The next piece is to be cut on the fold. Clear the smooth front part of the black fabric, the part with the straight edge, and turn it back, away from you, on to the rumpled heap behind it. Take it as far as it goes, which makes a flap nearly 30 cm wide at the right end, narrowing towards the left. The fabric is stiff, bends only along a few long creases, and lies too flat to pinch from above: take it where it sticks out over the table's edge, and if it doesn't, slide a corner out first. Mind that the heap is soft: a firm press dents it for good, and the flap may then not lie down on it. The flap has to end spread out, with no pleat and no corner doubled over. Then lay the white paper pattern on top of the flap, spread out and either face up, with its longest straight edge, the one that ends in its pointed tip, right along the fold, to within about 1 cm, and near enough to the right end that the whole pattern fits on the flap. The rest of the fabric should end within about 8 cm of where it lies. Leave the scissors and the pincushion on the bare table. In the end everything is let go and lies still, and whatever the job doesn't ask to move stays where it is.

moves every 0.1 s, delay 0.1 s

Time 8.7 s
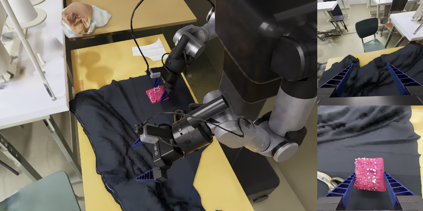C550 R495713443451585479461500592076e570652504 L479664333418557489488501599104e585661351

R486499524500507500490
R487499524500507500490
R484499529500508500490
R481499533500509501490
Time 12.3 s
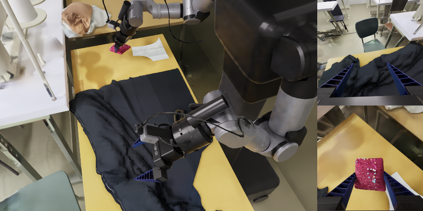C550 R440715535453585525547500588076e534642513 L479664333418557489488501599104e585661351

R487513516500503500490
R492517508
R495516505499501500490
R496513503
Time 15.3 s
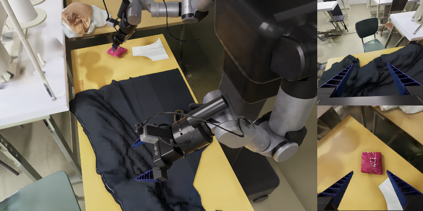C550 R441713537453585525547500588103e535641514 L479664333418557489488501599104e585661351

R522491474501488499500
R521491472501487500500
R521493471500486499500
R521494473500487499500
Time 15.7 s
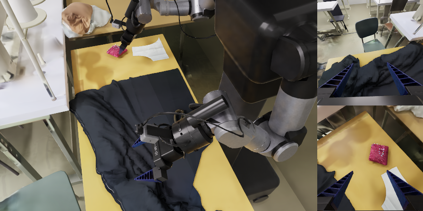C550 R451708523450585515528500596103e547641518 L479664333418557489488501599104e585661351

R520494473501487499500
R521496471501487499500
R519496472501487499500
R519497472501487499494
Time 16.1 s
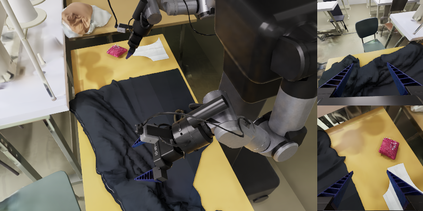C550 R458706513448585507512499599103e554640520 L479664333418557489488501599104e585661351

R520497471501486499494
R519498473500487499500
R518498473500487499493
R518498470501486499493
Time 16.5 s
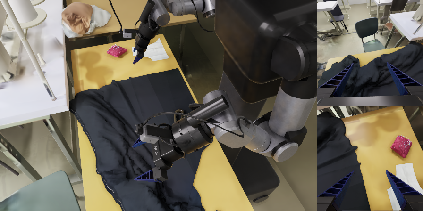C550 R465706501449586498493498600096e560639522 L479664333418557489488501599104e585661351

R517499471501487499500
R517500472500487499493
R519500471500486499493
R517499473501487500500
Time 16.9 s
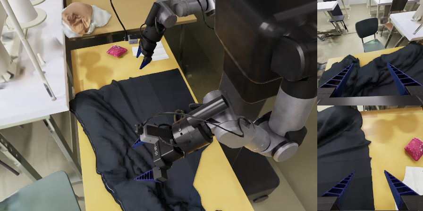C550 R474705488452587487472498596085e563637523 L479664333418557489488501599104e585661351

R517499472501487500492
R518500470500486499493
R517500472500487499500
R517500472501488499493
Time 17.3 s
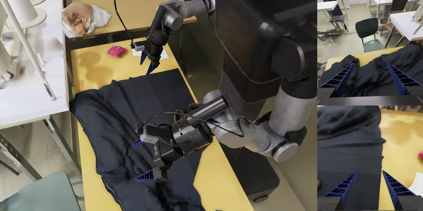C550 R480705477455587480457498590078e564637523 L479664333418557489488501599104e585661351

R518501470501487499493
R517500471500487500500
R517500472500487500493
R519501470501487499493
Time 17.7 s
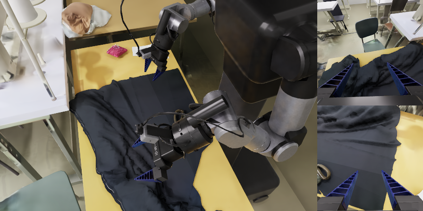C550 R487705465460587473441498581071e563637523 L479664333418557489488501599104e585661351

R519502469501487499500
R511501480500492500500
R512501481500492500494
R516502474501490500494
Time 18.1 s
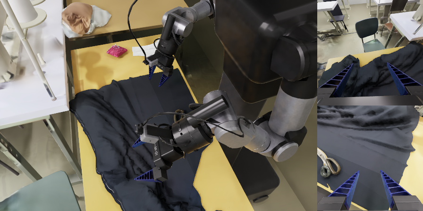C550 R493706455465588468430498571064e561639521 L479664333418557489488501599104e585661351

R520503468500488499500
R513502479500492499500
R512503481500493500494
R516504474500491500494
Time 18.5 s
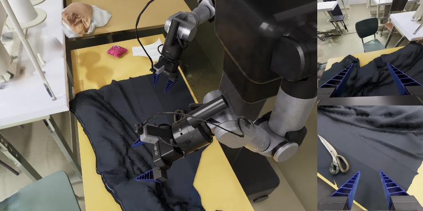C550 R500707445470588464421499562059e559642518 L479664333418557489488501599104e585661351

R521505469500489499500
R513503480501492499500
R513503481501493499495
R516505475501492500495
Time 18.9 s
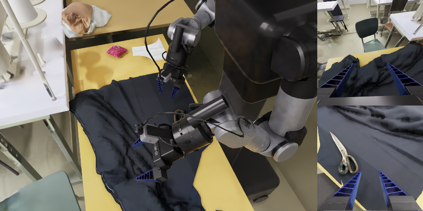C550 R506709435475588460414499552053e558646514 L479664333418557489488501599104e585661351

R520507470500490500500
R513505481500493500500
R513505482501494499500
R516506477501492499500
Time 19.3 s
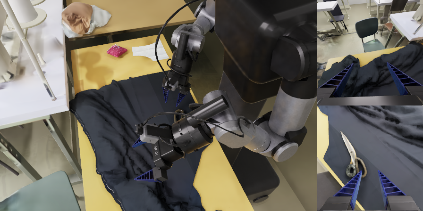C550 R513711425480588458409499542050e556650508 L479664333418557489488501599104e585661351

R517506475500492499500
R513505481501494500500
R511504485501495500493
R509504488500495500493
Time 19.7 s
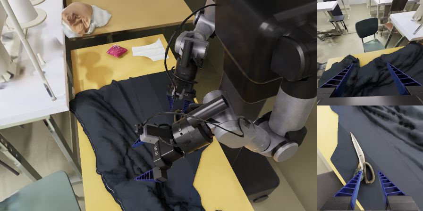C550 R519713416484589457406500534049e555654502 L479664333418557489488501599104e585661351

R506504491501496500500
R505502492501497500500
R504502493
R503502495500498500500
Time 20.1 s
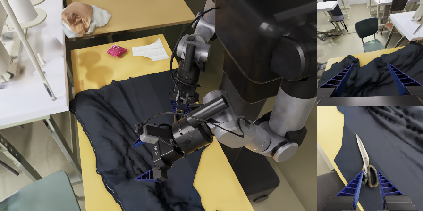C550 R522714411487589456404500529043e554655498 L479664333418557489488501599104e585661351

R503502496
R503502496500498500500
R503502495500497500500
R502501496
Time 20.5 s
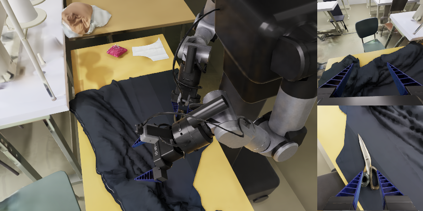C550 R523714410488589456404500527043e554656497 L479664333418557489488501599104e585661351

R501500498
hold
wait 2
R499508495
R499516490
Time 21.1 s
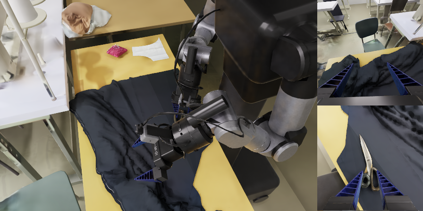C550 R523715408488589455403500526043e554656496 L479664333418557489488501599104e585661351

R499520488
R499520490
R500519494
R500518498
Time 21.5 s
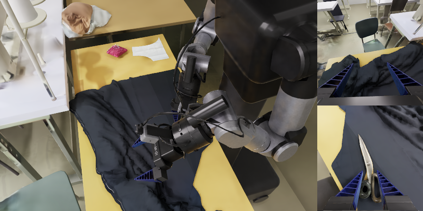C550 R523722404488589455403500526043e554658493 L479664333418557489488501599104e585661351

R500513500
R500509501
R501504500501500500460
R501502501501500500460
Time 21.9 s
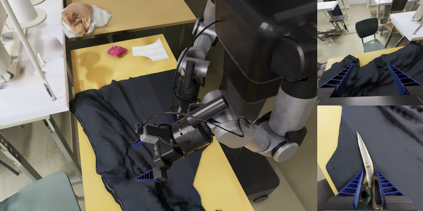C550 R523727404488589456403500526036e554658492 L479664333418557489488501599104e585661351

R500501501500500500472
R500501501500501500475
R500501501500501500475
R500501501500500500475
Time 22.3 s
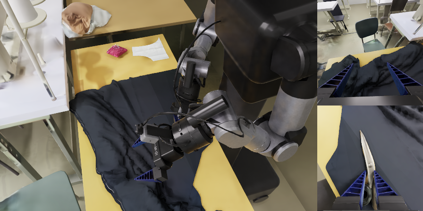C550 R523727403488589456403500526026e554658492 L479664333418557489488501599104e585661351

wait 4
R500493501
R500485501
R499478498
R498476496
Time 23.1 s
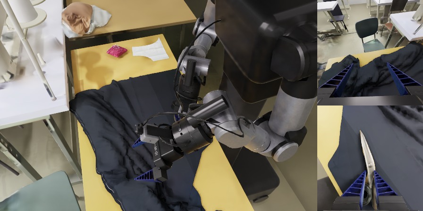C550 R524724405489590457403500526026e554658492 L479664333418557489488501599104e585661351

R497476497
R498476497
R498485496
R498493496
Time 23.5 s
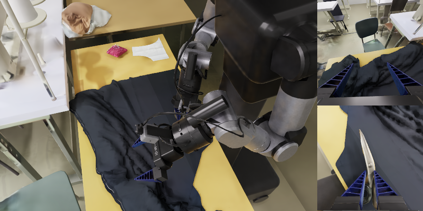C550 R523716405489589457403500526026e553658492 L479664333418557489488501599104e585661351

R498496497
R499497498499500500494
R499498498
R500500500
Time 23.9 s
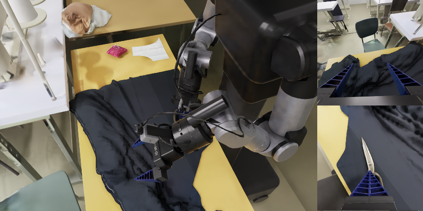C550 R523716404489589456403500526000e553658492 L479664333418557489488501599104e585661351

hold
hold
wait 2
R500504500503500499516
R499509501506501498516
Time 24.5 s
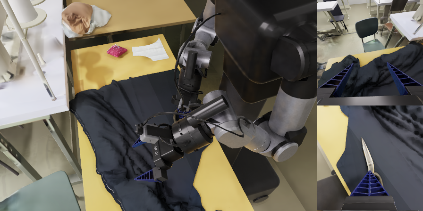C550 R523716404489590457403500526004e553658491 L479664333418557489488501599104e585661351

R498511500506502498528
R499511501506501499517
R499512501506501499519
R499513500505501499511
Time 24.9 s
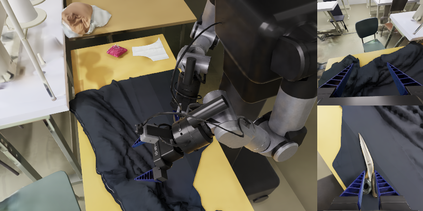C550 R523720405490593464404500528033e551659487 L479664333418557489488501599104e585661351

R500509500503500499506e489499497
R500507500e490498502
R498507500
R500508500
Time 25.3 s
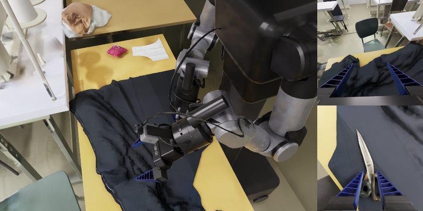C550 R522724405491594467404500528042e548659485 L479664333418557489488501599104e585661351

R500507501
R500506501
R501505501
R501504501e494498503
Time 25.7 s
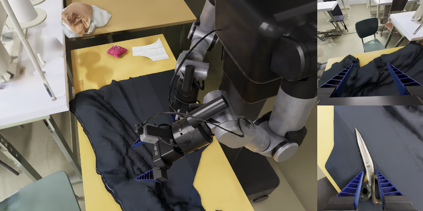C550 R522726405490594467404500528042e548659485 L479664333418557489488501599104e585661351

R501504500e493498503
R499503500
R500502500500500500460
R500501501500501500460
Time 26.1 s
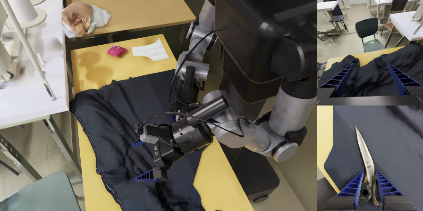C550 R523727404491594467404500528035e547659486 L479664333418557489488501599104e585661351

R499502502500501500473
R499502502501500500475
R499502502501500500475
R500502503501500500475
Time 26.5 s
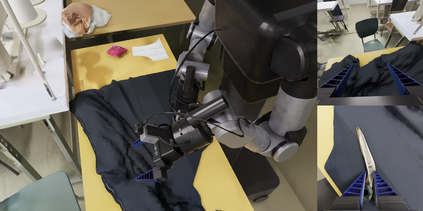C550 R523727404490594466404500528026e547659486 L479664333418557489488501599104e585661351

R500502503
R500502502
R500502502
R500502502
R500502502
R500502502
R500502502
R500502502
R500501502
R500501502
R500502502
R500502502
R500501502
R500501502
R500502502
R500502502
R500501502
R500501502501500500515
R500501502501500500515
R499500503508500498513
R499499503514500495500
R497497501516500495500
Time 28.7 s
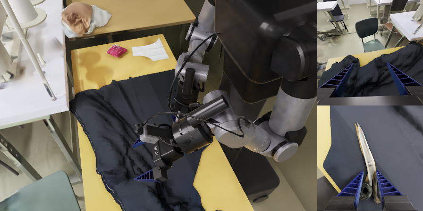C550 R523728405493596474404500528040e544659482 L479664333418557489488501599104e585661351

R496496500517500496500e466493461
R497499498509500498500e469492479
R495501498
R500503499
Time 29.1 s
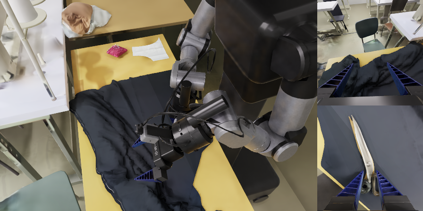C550 R522727406498600492404500528040e534657470 L479664333418557489488501599104e585661351

R500502498e487495501
R500502498e487495501
R498501501
hold
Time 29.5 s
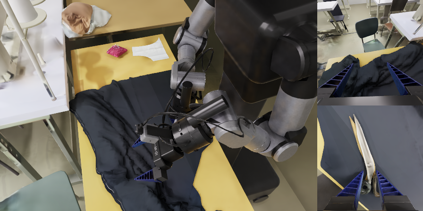C550 R522728405498600491404500528041e531656471 L479664333418557489488501599104e585661351

hold
R499501501
R498501501
R498501501500500500460e491496501
R498501501500500500460e491496501
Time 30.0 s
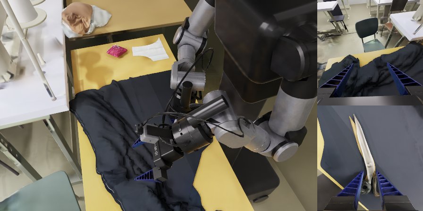C550 R522728405498600491404501528037e531656471 L479664333418557489488501599104e585661351

R500500500500500500467
R500500500500500500476
R500500500500500500476
R500500500500500500476
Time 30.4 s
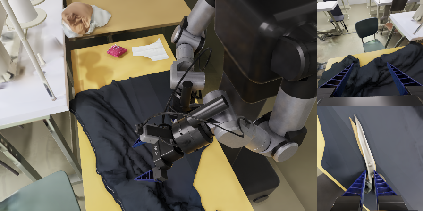C550 R522727405498600491404501528025e529655471 L479664333418557489488501599104e585661351

R500499500
R500497500
R500495500
R500493499e484492501
R499490498e480490501
R496488498
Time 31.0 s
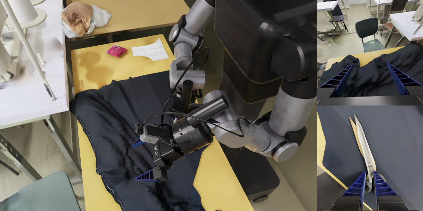C550 R522726406499600492404501529025e526654471 L479664333418557489488501599104e585661351

R498488498
R499488498
R499491498e488493500
R500495497e489493500
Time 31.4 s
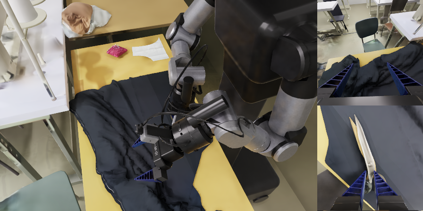C550 R521722407499600492404501528025e523652472 L479664333418557489488501599104e585661351

R498498497
R500498497
R501498497
R501498497
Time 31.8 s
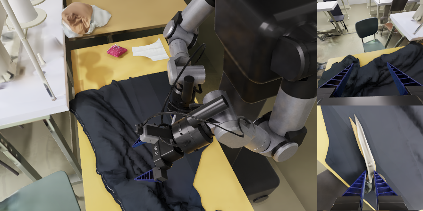C550 R521722407498600492404501528025e520651472 L479664333418557489488501599104e585661351

R500498498
R500498498
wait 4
R495500514500503500490 L507505502496506502500
R490499528500507500490 L515509504493511503500
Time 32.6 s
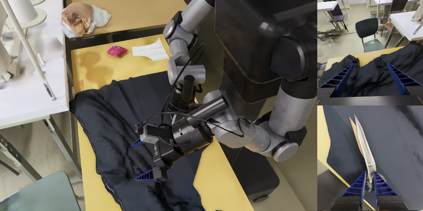C550 R521721407498600491404501528025e520650473 L479664333418556490490502599104e587661350

R491500527501506500490 L516510502494508501500e538491478
R493499524500506500490e493491525 L513508501494507502500e535488475
R490499530500508500490e492488531 L513509505493510503500
R486499537501508500490 L515511504494510502500
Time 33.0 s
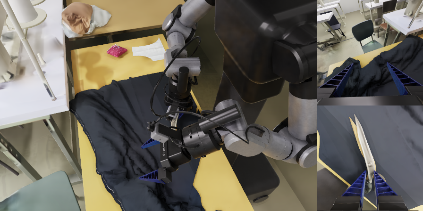C550 R517721418497600491407501538025e519648483 L484667334414551496503512599104e600658344

R493499521499505500490 L510507502496506501500
R493500522499505500490 L510507501496506501500
R490499528500507500490 L512508503494509502500
R486499537501509500490e500484532 L516512501493509501500
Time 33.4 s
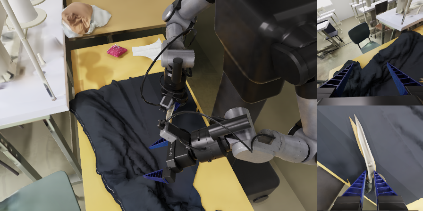C550 R513720429496600491411501546025e519644494 L488670336412548503514519597104e610654341

R493499521500505500490e498487520 L511509501496505501500
R492500523500505500490 L510509502497506501500
R490499528499507500490 L512509504495509502500e520481485
R486499538501509500490 L516512502493510501500
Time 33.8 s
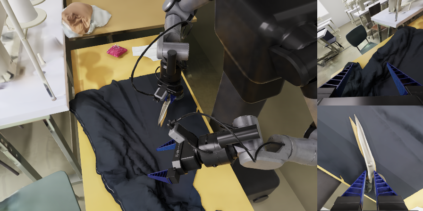C550 R508720442495600492417501555025e520639505 L493673337411545510525528592104e619648336

R493500522500505500490 L511509503496506500500
R491500522500506500490 L510509503496506501500
R488499528500508500490 L512508506495509503500
R483499537501510501490 L516513505494509501500
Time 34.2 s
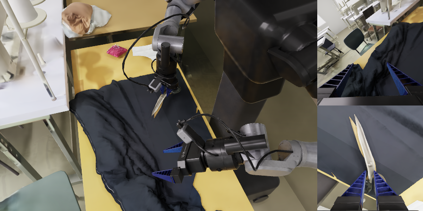C550 R505719450495600492422502562025e522634513 L497675339411544517534535587104e625641331

R491500523501506500490 L510509503496506500500
R490501524501507500490 L510508505496506501500
R487500529500509500490 L512509507494509502500
R482500538501511500490 L516513508494510501500
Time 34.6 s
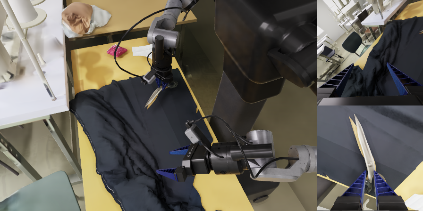C550 R500719460494600492429501571025e524628519 L501678341412542523542543580104e627633324

R489501523501507500490 L510509504496506501500
R487501523501508500490e507495508 L511509506496506501492e493475478
R485500528500511500490 L513509510494509502492e488471473
R480500536501513501490 L516512512493511501500
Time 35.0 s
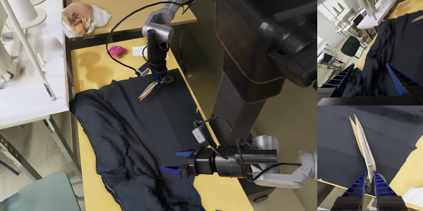C550 R494719471494600493439502579025e527624524 L506681344414541530549550572099e626622315

R488501523501508500490 L509508507497506501500
R487501522501508500490 L508507507496506502495
R482500527500511500490 L512509511493509502495
R477500534501513501490 L514511513493511502500
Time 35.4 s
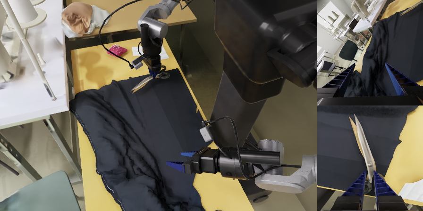C550 R488719480493600494451502587025e528620526 L510684347417542536555557562093e622615309

R477501532501513500490 L513510514494511503493
R476501531501512500490 L513510514493510503493e496498497
R473500531501512501490 L513510515493510502500e499501500
R482499520500508501490 L508506508497505501500
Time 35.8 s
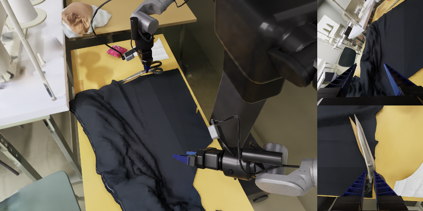C550 R480719492492600496467501594025e528619527 L516688353421542545561565546086e619612305

R481500518500508501490 L508506509496506501492
R475501521500510500490 L510508514494509502492
R468501526501512500490 L512509517494510503500
R480500517501508500490 L508506510496506502500
